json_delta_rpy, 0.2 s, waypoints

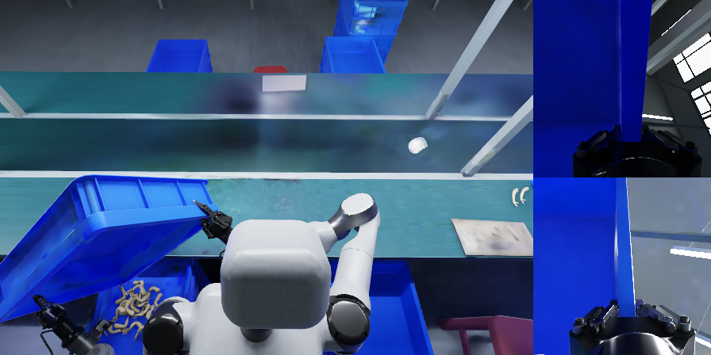R 302 185 452, 41 66 63, 21 -74 64, 16. L 100 693 247, 56 63 54, -21 74 -64, 16. Camera -95 -22 1165, 57 0 -82, 1 -100 0

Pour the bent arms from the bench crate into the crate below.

{"right": {"position": {"x": 11.6, "y": -4.1, "z": -7.5}, "rotation": {"roll": -1.0, "pitch": 2.9, "yaw": -0.6}, "grip": 0.00}, "left": {"position": {"x": 8.4, "y": -5.9, "z": -2.4}, "rotation": {"roll": -1.0, "pitch": 3.5, "yaw": -1.0}, "grip": 0.00}}
